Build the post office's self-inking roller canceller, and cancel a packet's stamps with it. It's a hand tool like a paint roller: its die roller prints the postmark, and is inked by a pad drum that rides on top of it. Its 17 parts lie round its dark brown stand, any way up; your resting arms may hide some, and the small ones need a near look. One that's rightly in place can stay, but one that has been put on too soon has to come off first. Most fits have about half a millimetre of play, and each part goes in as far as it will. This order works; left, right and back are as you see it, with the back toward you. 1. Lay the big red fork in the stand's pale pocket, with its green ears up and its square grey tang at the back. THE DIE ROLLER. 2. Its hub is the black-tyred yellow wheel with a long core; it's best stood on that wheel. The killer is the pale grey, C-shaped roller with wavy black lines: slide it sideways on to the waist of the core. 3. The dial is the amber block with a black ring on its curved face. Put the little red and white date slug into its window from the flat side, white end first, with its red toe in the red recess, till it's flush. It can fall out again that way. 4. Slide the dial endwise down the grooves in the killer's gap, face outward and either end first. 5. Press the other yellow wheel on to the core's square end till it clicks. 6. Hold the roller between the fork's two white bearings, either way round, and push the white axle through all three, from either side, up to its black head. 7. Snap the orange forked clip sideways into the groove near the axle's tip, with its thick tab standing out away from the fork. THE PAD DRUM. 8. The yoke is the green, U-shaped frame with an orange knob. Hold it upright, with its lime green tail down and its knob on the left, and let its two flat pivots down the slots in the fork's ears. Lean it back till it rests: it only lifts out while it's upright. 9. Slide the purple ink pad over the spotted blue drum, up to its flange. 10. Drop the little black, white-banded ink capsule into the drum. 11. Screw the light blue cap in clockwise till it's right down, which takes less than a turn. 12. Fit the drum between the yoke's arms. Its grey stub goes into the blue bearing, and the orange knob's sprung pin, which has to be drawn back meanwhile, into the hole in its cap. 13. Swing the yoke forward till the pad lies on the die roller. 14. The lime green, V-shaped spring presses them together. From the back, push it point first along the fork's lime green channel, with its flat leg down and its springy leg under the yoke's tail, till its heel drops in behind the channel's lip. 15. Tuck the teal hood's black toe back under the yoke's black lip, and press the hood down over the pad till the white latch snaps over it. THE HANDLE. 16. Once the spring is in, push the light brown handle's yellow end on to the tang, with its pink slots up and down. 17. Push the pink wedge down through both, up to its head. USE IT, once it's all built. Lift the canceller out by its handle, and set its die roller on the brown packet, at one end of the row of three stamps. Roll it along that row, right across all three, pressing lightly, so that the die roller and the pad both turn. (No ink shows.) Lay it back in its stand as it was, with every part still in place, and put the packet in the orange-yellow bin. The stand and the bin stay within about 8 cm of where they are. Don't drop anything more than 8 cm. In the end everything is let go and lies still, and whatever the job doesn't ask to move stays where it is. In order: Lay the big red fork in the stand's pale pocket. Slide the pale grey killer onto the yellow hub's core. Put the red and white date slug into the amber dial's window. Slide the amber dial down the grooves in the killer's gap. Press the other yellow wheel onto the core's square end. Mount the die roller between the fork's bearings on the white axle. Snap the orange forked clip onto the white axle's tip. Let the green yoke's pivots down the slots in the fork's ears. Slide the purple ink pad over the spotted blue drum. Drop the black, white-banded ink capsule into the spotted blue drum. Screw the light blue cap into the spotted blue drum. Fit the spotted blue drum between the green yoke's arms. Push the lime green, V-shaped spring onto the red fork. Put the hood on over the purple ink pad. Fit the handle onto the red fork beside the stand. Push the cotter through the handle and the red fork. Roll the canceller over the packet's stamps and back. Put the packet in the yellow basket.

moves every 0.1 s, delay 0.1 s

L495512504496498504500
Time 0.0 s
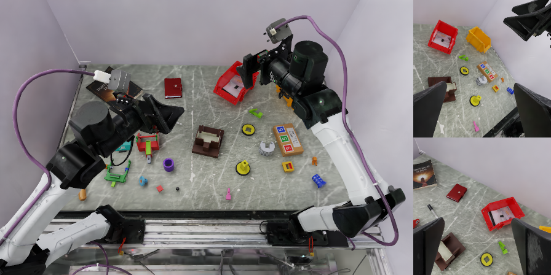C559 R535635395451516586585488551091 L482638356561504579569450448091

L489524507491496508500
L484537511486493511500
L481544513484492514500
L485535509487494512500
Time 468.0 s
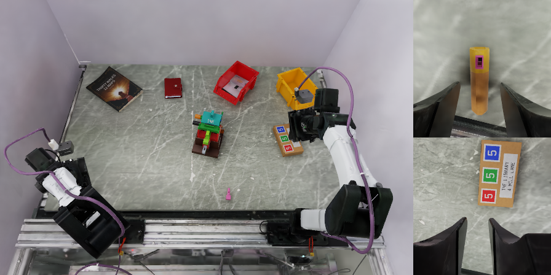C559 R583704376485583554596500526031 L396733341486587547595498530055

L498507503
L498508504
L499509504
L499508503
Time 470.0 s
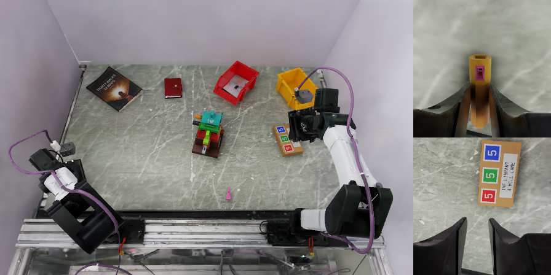C559 R583704376485583554596500526031 L395737342485587547595499531024

L500499500500500500477
L500490500
L500480500
L508471500500502500490
L516462501501503501490
L528464502501505501490
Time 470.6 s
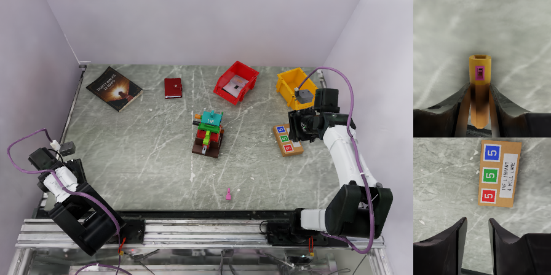C559 R583704376485583554596500526031 L397732342486587547595499530024

L539472500500505500490
L545480497498505498490
L547486495498504498490
L546489494498502498490
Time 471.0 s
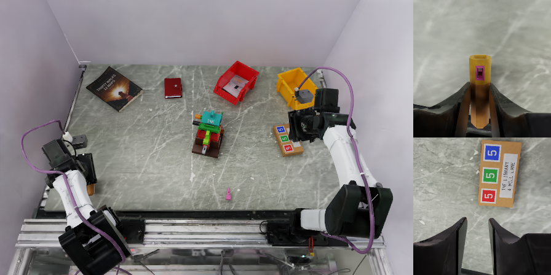C559 R583704376485583554596500526031 L410726343490586550598500519024

L545491494498501498490
L532495493497499498490
L530497492497498498490
L531498493497497499490
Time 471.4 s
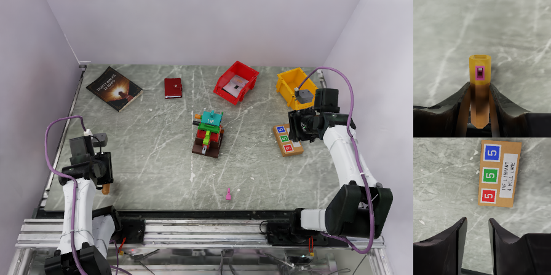C559 R583704376485583554596500526031 L423724343495586550599499511024

L539496496498500500490
L530496497
L527496498500496500490
L527494501501495501490
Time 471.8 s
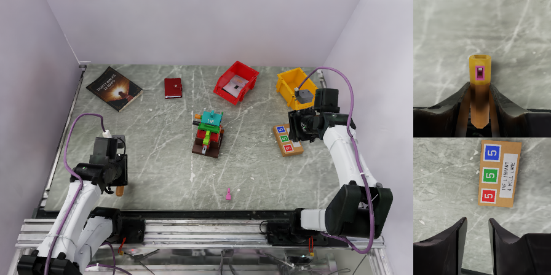C559 R583704376485583554596500526031 L435724341499587549600499504024

L536493503501498501490
L528493504
L527490508503495500490
L530488511505496500490
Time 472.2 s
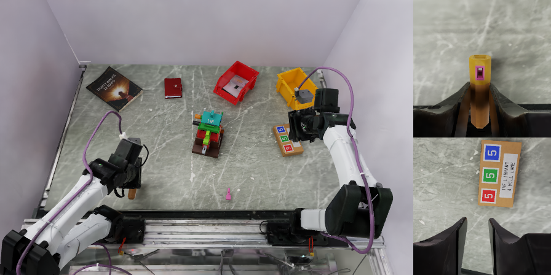C559 R583704376485583554596500526031 L446726339500589545600500499024

L540487513506499499490
L533487514506499499490
L533488516506498498490
L536488516506498498490
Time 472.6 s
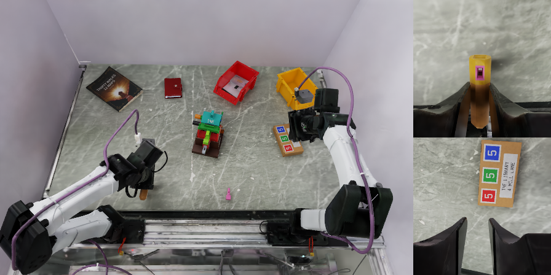C559 R583704376485583554596500526031 L456726339501590544600502494024

L545487517507501497490
L538487516507500497490
L537489517507500497490
L539488517506501497490
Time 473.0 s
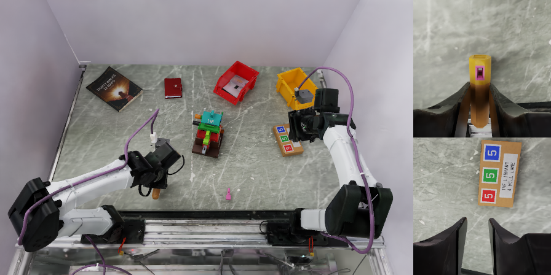C559 R583704376485583554596500526031 L468726340504589545599501489024

L547489518506503498490
L539489517506502498490
L539489518506502497490
L539489519506502497490
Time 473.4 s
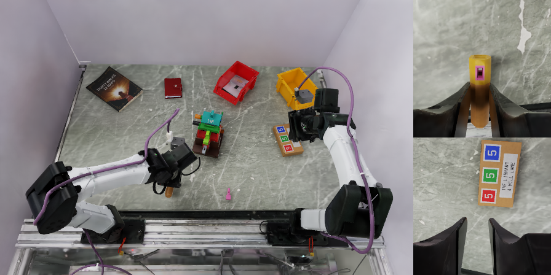C559 R583704376485583554596500526031 L479726342506589545599501484024

L547490520505503498490
L538490517505502498490
L535491518505502498490
L530490519505502498490
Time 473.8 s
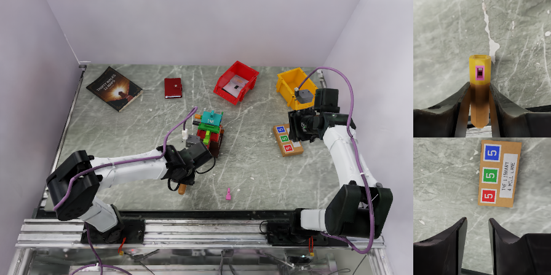C559 R583704376485583554596500526031 L490727344509589545598501479024

L531490521505502498490
L528490522505502498490
L522490522505502498490
L517490521504502499490
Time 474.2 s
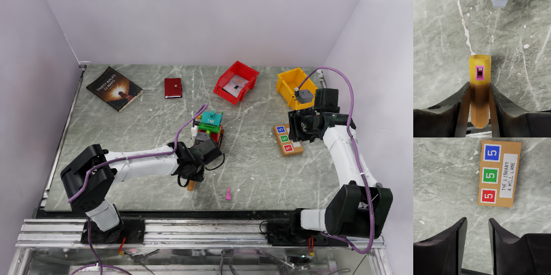C559 R583704376485583554596500526031 L498727348510589545598500478024

L514490519504502499490
L510490518504502500490
L507491518503502500490
L506490519503501500490
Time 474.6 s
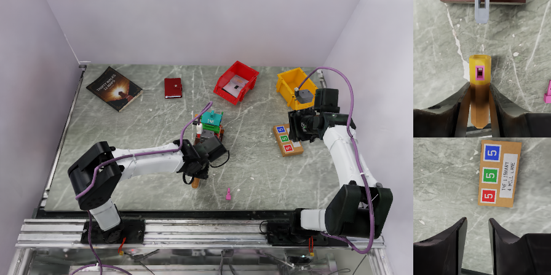C559 R583704376485583554596500526031 L501727350511588546597500476024

L505490521503500499490
L504491521
L504491517
L504491514
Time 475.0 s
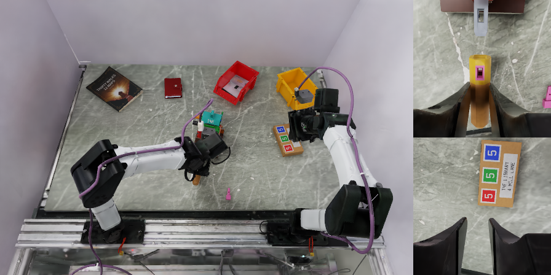C559 R583704376485583554596500526031 L501727353510588546597501477024

L505491512
L504491511
L504491511
L504491511
L504492510
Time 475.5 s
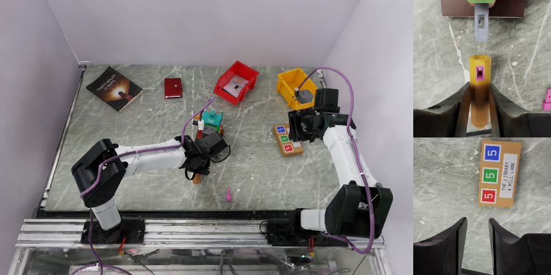C559 R583704376485583554596500526031 L502726355511587547597500477024

L502495506
L500499502
hold
hold
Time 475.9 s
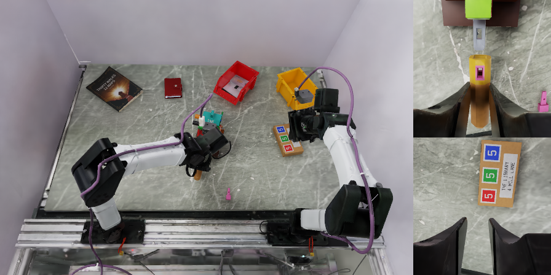C559 R583704376485583554596500526031 L503724356512587548597500476024

L500501503
L501501506
L501500508
L502499510
L503498509
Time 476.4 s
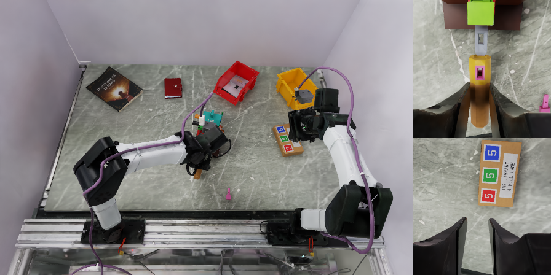C559 R583704376485583554596500526031 L503725358511587548597500477024

L503498510
L503498508
L503498507
L503499507
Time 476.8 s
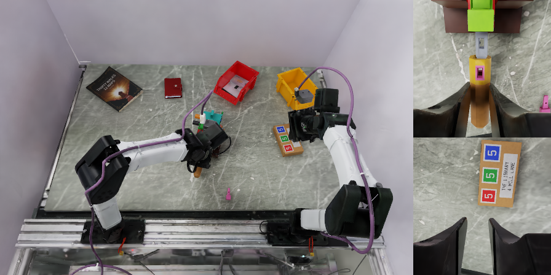C559 R583704376485583554596500526031 L503725359511588546597501475024

L503499507
L503499507
L503499507
L503499507
L503499507
L503499507
L503499507
L503499507
L503499507
L503499507
L503499507
L502499503
L502499500
L501499500
L502499500
L502498501
L503497502
L504496502
L504496502
L504496502
L504496502
L504496502
L504496502
L500498499
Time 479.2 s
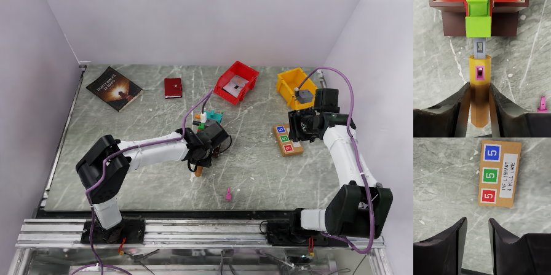C559 R583704376485583554596500526031 L504724360512587548597500476024

L499499500
L497501502
L497501502
L498501501
L498501501
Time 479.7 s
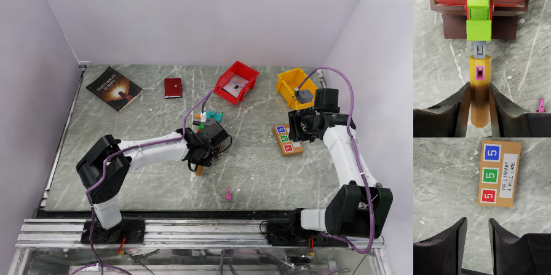C559 R583704376485583554596500526031 L504724361512587548597499476024

L498501500
L497501500
L498501499
L498501499
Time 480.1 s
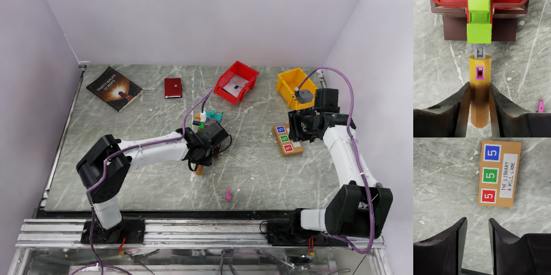C559 R583704376485583554596500526031 L504724361512587549597499477024

L498501498
L498501498
L498501498
L498501498
L498501498
L498501498
L498501498
L499501502
L500501506
L500501506
L502501507
L502501506
L502501507
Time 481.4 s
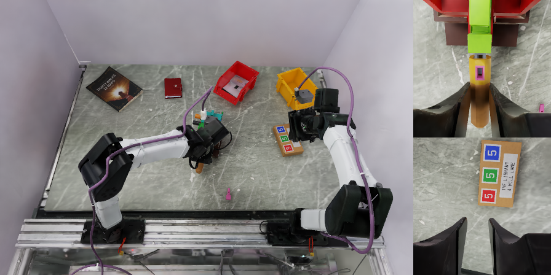C559 R583704376485583554596500526031 L504725364512587548597500477024

L502500507
L502500507
L502499507500500500490
L502499505
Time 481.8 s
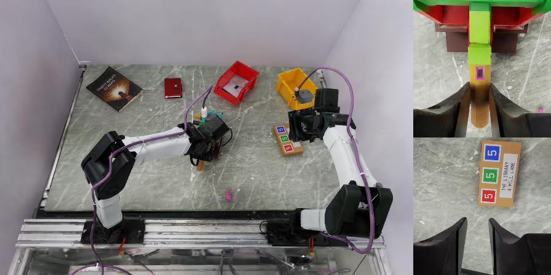C559 R583704376485583554596500526031 L505725366512587548597500477024

L501500502
hold
hold
L501499502
L501499502
L501500501
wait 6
L501499501501500500515
L501500501501500500515
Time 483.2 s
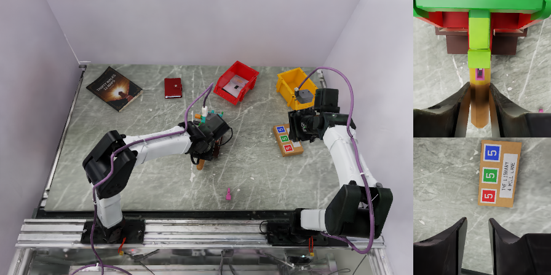C559 R583704376485583554596500526031 L505725366511587548597500477024

L501500501501500500514
hold
L499501499
L499501498
